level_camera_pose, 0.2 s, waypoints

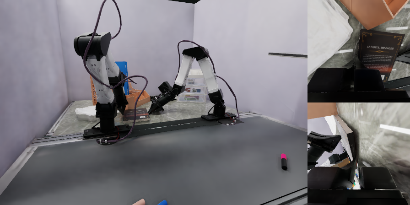R -26 292 920, -82 53 -20, 53 84 9, 10. L -191 283 888, -3 83 56, 96 -13 25, 0. Camera 307, 0 24 97, 100 0 0
R493573480418553480553584509010 L452571472497583556596487525000

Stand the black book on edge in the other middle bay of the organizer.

R490565480408533479533594507026 L457570473506583556595479522000
